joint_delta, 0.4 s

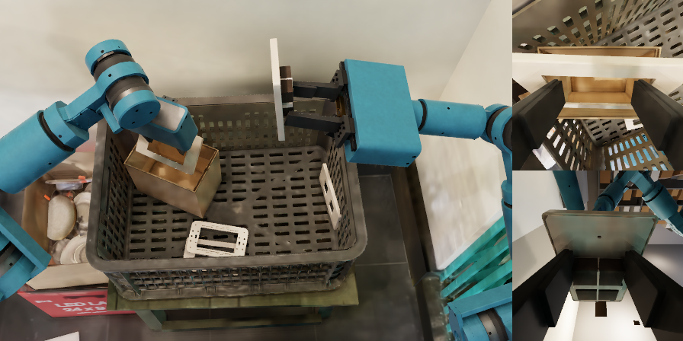R joints 138 -94 74 88 94 -65 -44, 474 -46 987, 2 98 21, -100 1 3, 40. L joints -143 -91 148 -83 -39 101 -36, 582 161 729, 17 -9 -98, -44 -90 1, 59. Camera 90 22 1542, 46 -2 -89, -5 -100 0

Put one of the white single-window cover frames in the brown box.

R500500500500500500500485 L525492489505532493515510
